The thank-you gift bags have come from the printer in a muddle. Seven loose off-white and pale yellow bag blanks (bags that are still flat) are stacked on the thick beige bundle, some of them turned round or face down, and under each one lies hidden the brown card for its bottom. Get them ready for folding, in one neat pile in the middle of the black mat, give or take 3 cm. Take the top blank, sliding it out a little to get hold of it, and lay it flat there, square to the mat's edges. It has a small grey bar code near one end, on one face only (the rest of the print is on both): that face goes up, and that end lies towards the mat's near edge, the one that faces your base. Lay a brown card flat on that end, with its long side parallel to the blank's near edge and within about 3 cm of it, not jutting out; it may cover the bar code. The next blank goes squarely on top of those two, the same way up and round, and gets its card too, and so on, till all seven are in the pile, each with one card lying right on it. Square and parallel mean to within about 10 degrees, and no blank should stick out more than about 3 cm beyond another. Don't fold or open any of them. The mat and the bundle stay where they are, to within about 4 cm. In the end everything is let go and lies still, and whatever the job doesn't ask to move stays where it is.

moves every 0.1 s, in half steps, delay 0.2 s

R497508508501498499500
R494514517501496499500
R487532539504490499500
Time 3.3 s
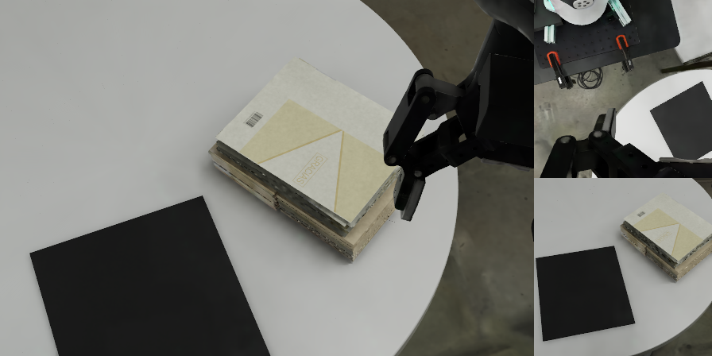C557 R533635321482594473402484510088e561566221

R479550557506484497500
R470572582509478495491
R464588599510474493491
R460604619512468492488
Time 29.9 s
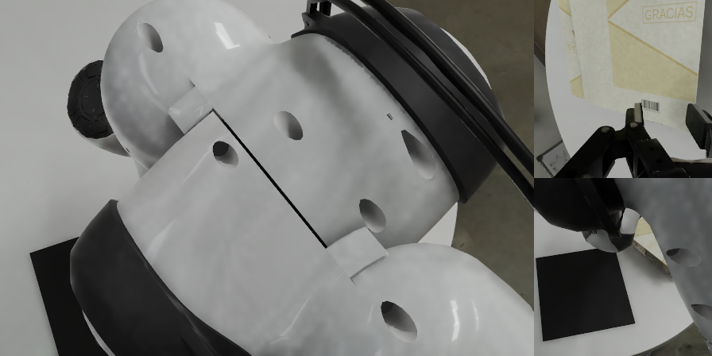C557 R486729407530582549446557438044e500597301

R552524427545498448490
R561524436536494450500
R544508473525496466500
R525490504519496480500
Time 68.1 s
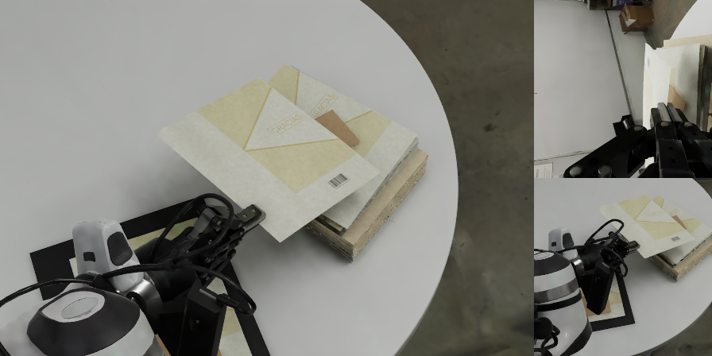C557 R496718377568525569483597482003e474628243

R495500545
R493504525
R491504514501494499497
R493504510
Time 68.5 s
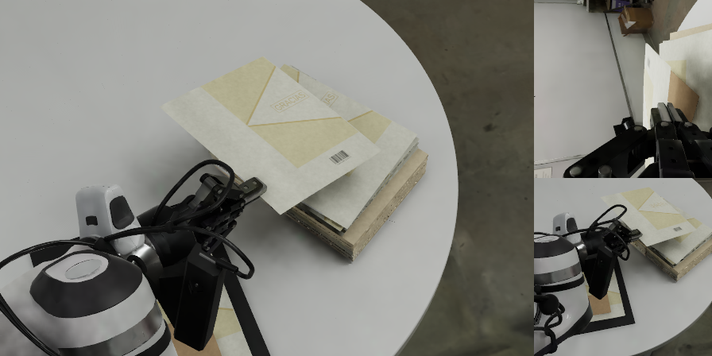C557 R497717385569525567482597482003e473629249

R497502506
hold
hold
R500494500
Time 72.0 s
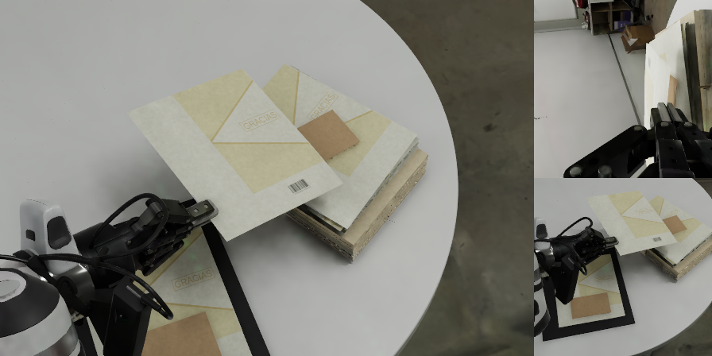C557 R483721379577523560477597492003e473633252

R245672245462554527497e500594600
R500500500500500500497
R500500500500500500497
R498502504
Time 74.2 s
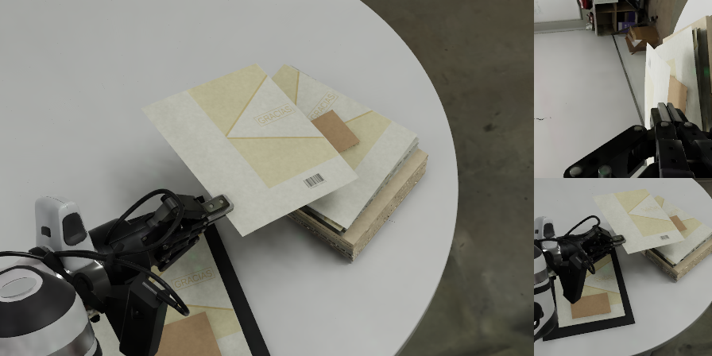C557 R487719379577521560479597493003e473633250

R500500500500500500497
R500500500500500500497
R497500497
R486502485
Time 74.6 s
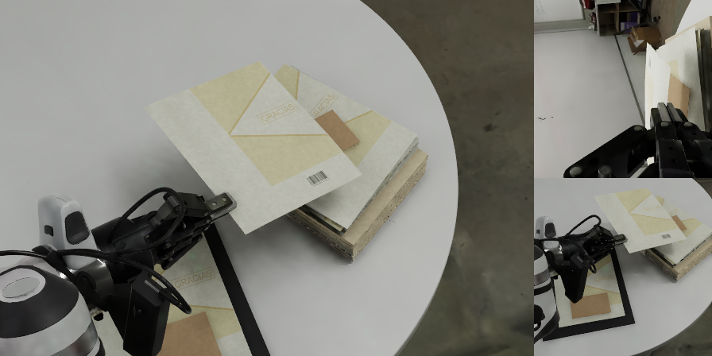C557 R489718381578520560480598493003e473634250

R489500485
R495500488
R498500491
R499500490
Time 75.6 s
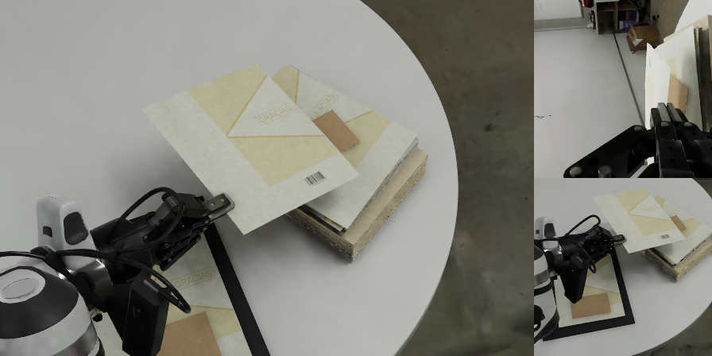C557 R488719380577521560480598492003e473635250

hold
hold
hold
hold
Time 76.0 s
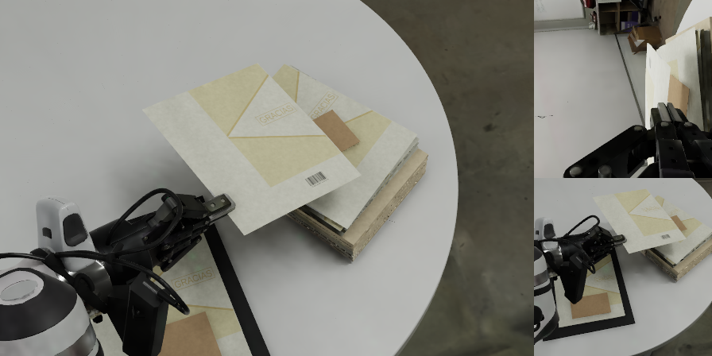C557 R488719380577520560481598492003e473635250

hold
hold
hold
hold
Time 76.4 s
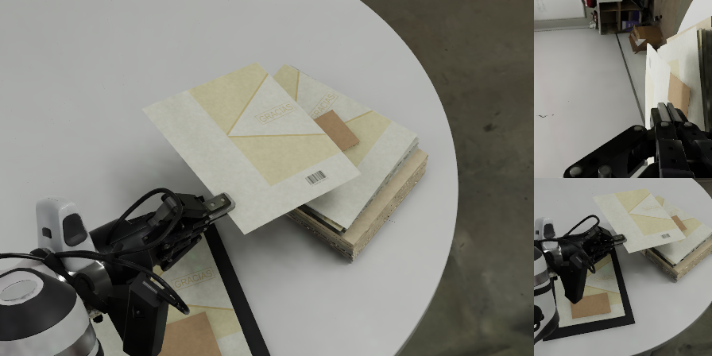C557 R488718380577519560481598493003e473635250

hold
hold
R512498508499496501497
R523496516496494501497
R543492534493486504497
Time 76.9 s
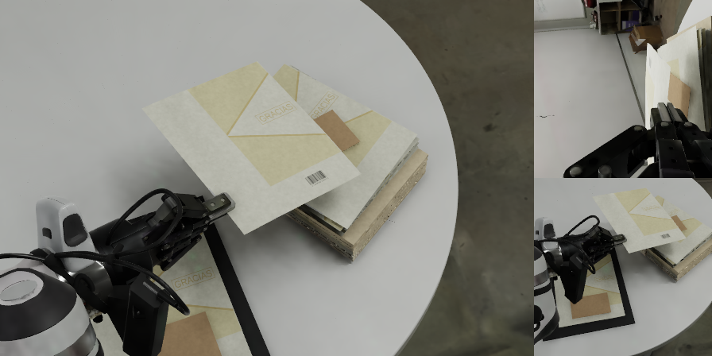C557 R488718380577519561481598493003e473635250

R556486549490480507497
R557478567484474506497
R549472574479470506497
R528466610462460506497
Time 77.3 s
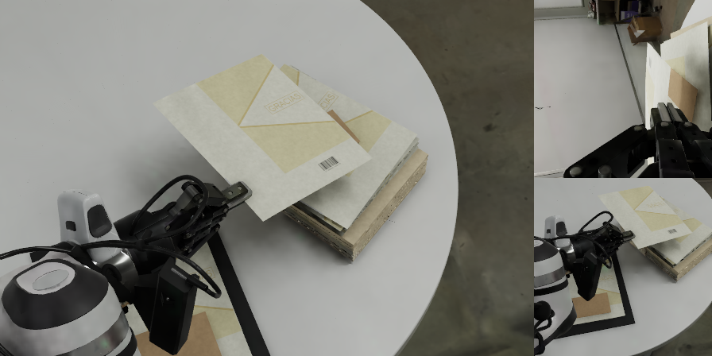C557 R494718385573521565482598490003e473634251

R511462645449450504497
R502454673435444503497
R497446688426440503497
R501438660423450514497
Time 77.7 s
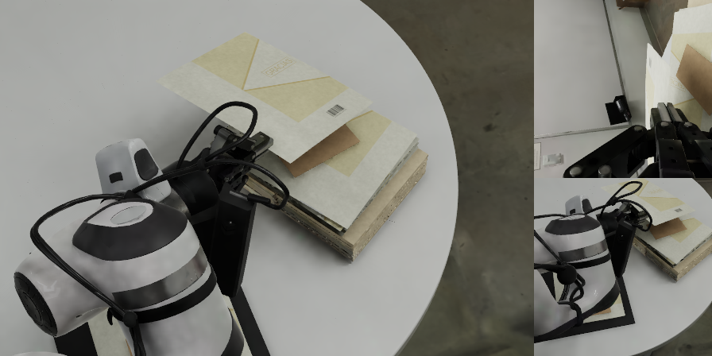C557 R498715403557532575486595470003e474629260

R498426633424460524497
R497420585426482538497
R478412547445492540497
R481398526447504543497
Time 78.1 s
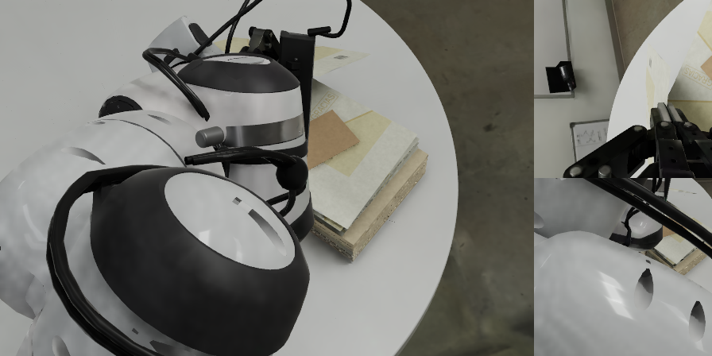C557 R505712426542561567493576435003e487608290

R479422503458504534497
R493442493442516543497
R513454493427528554497
R530472491417536566497
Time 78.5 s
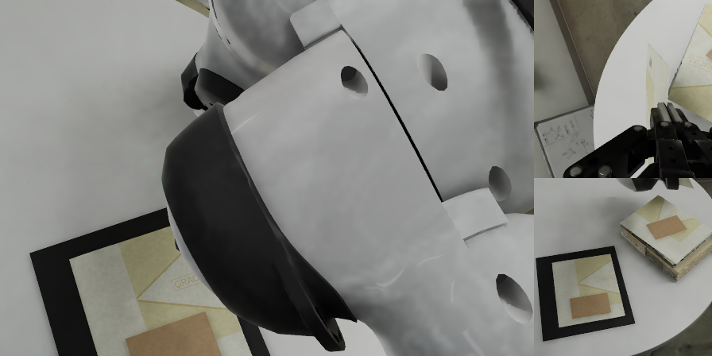C557 R507697432529583547476554420003e517586307

R543482496418540573497
R554510461419544577497
R558538430418546582497
R553562407425542578497
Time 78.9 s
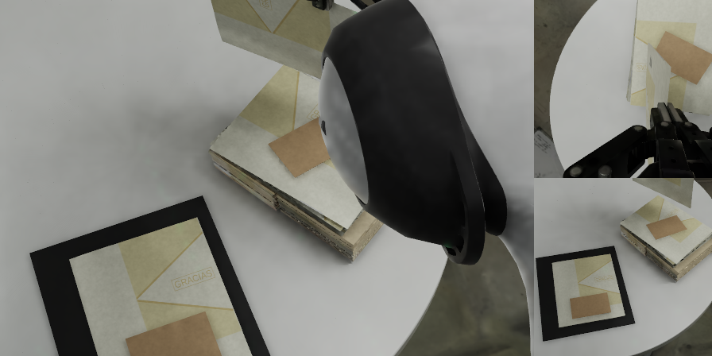C557 R515689427506600504446507416003e535583314

R549570400432540571497
R523570430455526552497
R499564460475516534497e544542533
R475558485489506521497e522536526
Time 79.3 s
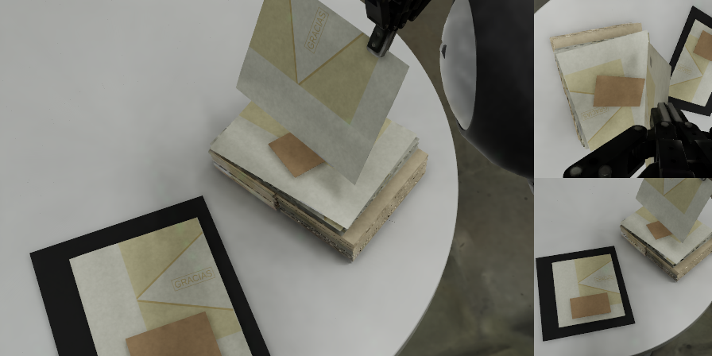C557 R529694412468589469434455440003e550588321

R463552496497502514497
R466540501498500510497
R474530507500502508497
R483524511502502509497
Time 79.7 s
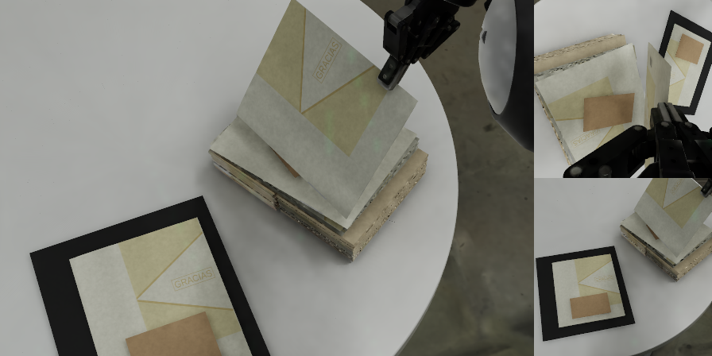C557 R531701407459583463436445447003e555591324

R485520514504502507497
R485520514504502507497
R485520514504502507497
R488520511503502506497
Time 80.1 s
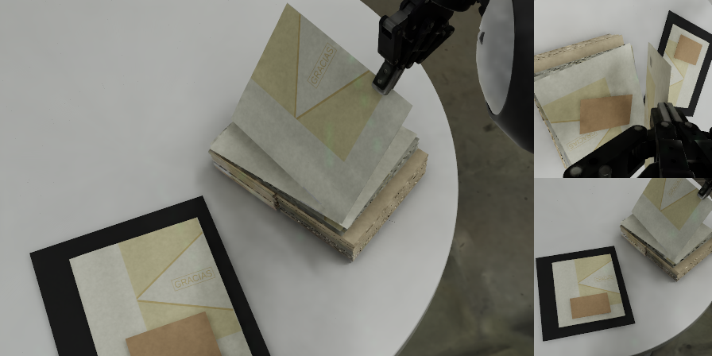C557 R529702407458583462436444447003e555592324

R491516508
R495510507
R498502507
R498498504
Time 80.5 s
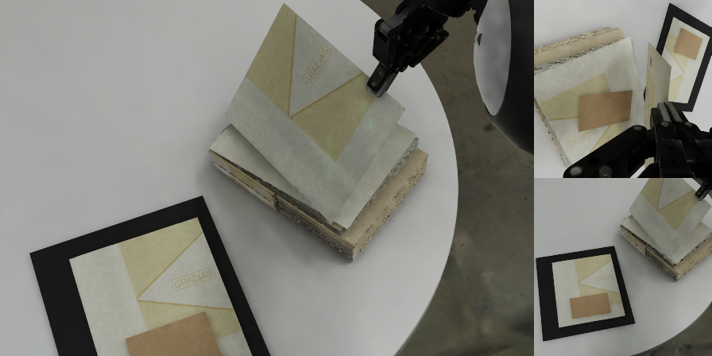C557 R528704408456582463437443447003e555593325

R500496503
hold
hold
R502500496
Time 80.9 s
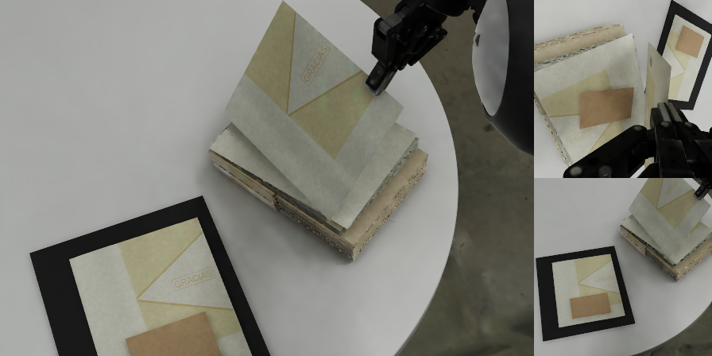C557 R528704409455582464437443447003e555594326

R502500496
R502500496
R502500496
R502500496
R502500496
R502504496
R503506494
R503512494
R503516494
R506520497
R507520502
R521530516500500500514
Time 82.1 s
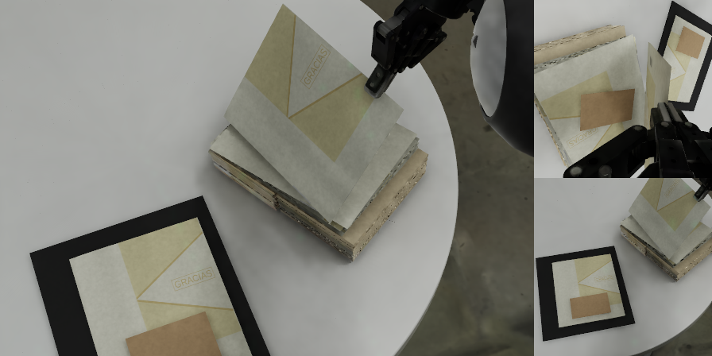C557 R528706408456582464437443447003e555595326

R533540530
R545558543501500501517
R550574549501500501507
R550586549501498501510
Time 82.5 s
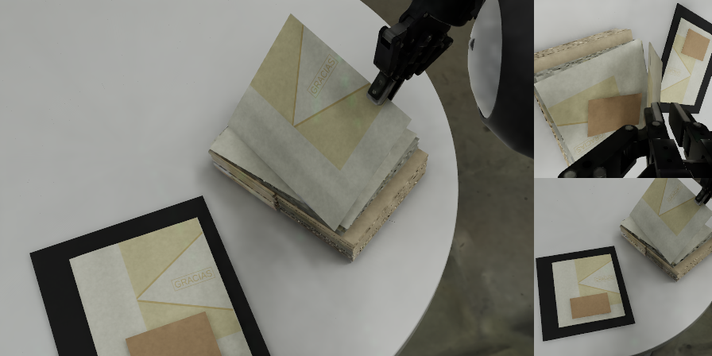C557 R530710409456582463437443448015e555598328

R546592544500498503505
R537590540
R531584534
R522574526
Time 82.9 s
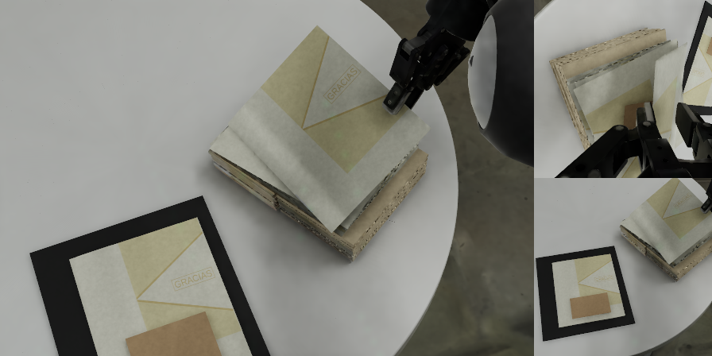C557 R537722415456582464436443448027e558608333

R516564523
R515544522
R516528520
R523502522501498499500
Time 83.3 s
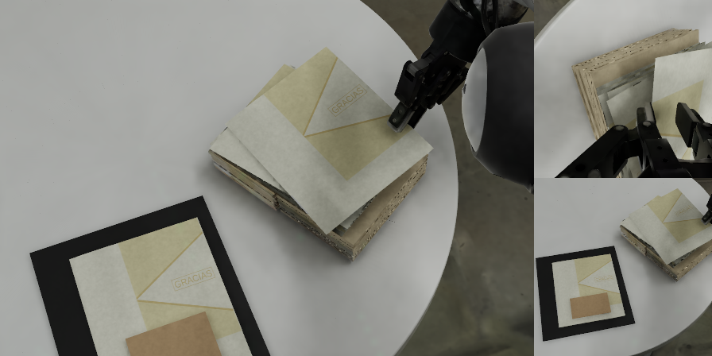C557 R540734417455582464437442448027e559620337

R532482525
R526468525509498489500
R519464526515498481500
R476486527530498459506
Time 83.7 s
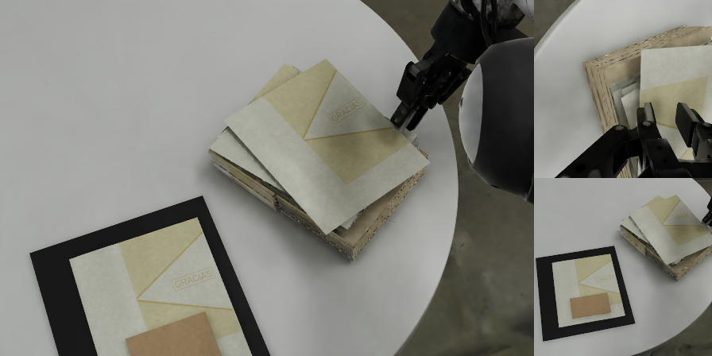C557 R541735420456582464437443447027e559623337

R435504524543498441506
R412512508544498435540
R407510491541498438540
R447500478527500459540
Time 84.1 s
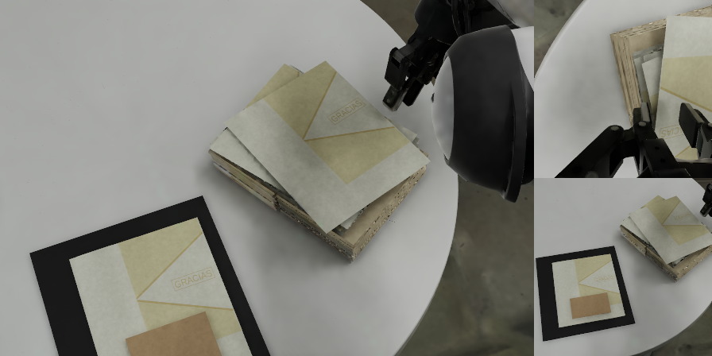C557 R537736429471593479429465439034e552618336

R493492474514502476540
R529486478505504490532
R544484486502506496523
R537484490503504497513
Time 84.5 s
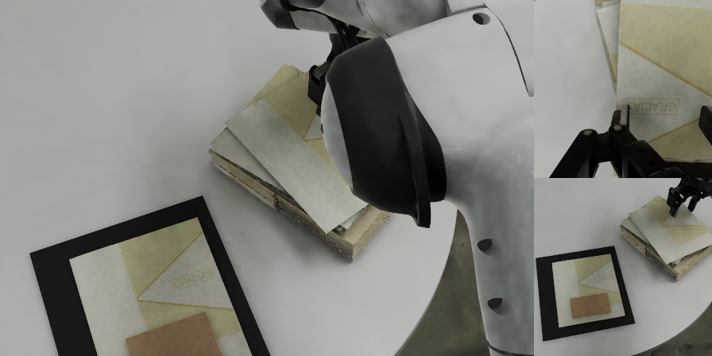C557 R523738428491599492425488434070e535610332

R522486488
R506490486
R495494486
R492498491
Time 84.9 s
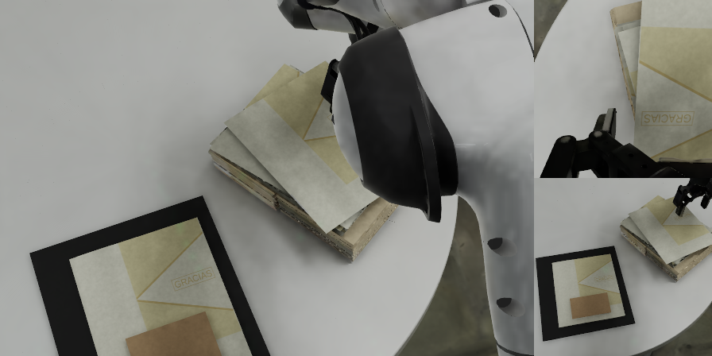C557 R529737428493600494424491436088e537608331

R494500497
hold
R503504503
R504502504
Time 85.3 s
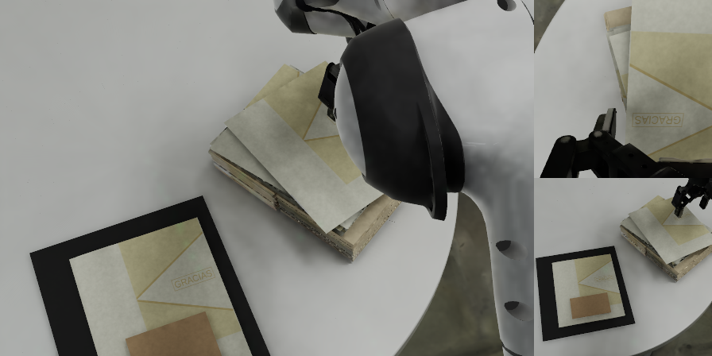C557 R528736426493600494424491435088e537606330

R501502504
R498502504
R498502504
R498502504
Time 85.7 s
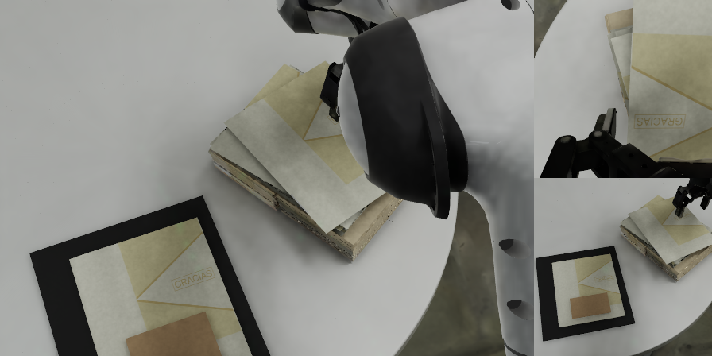C557 R528736426493600494424490436088e537606330

R498502504
R498502504
R497512500499502499500
R496524498499504499500
R496536496499506499500
R495546494
R496544498
R497538500
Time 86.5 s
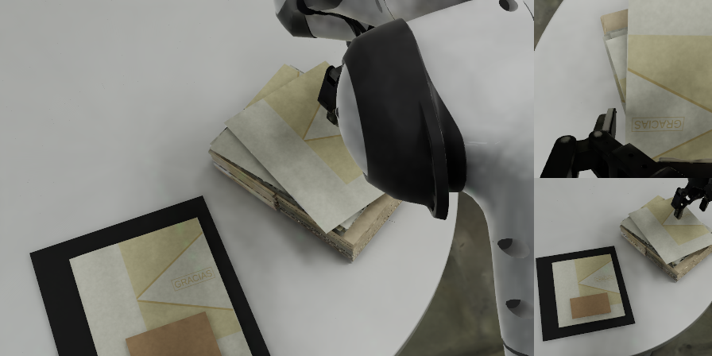C557 R528738426493600493423490437088e537607330

R498524504
R497514506
R497508508
R497506508
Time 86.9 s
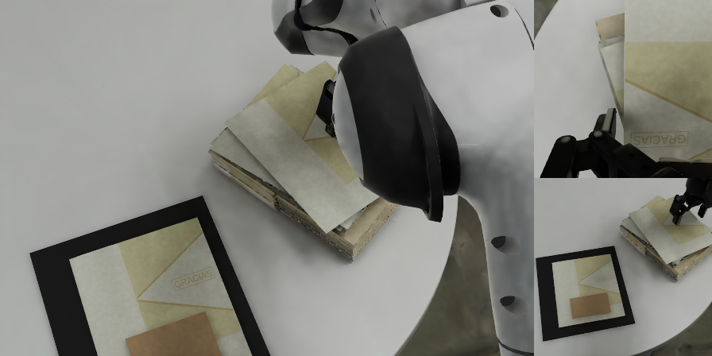C557 R528742424493600493422490438088e537609331

R497506508
R497508508
R495508507
R497508506
R497506503
R497502503
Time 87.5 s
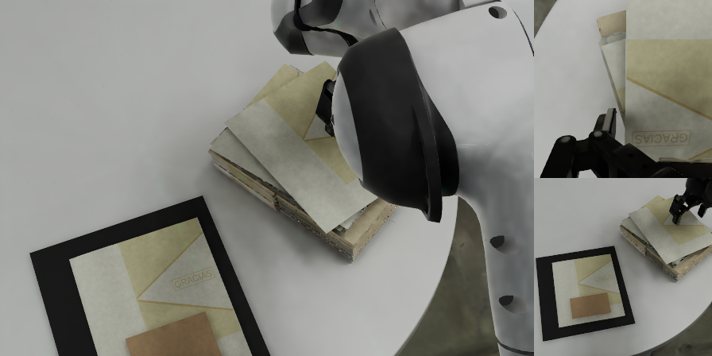C557 R528743425493600493422491438088e537610332

hold
hold
hold
R503498497
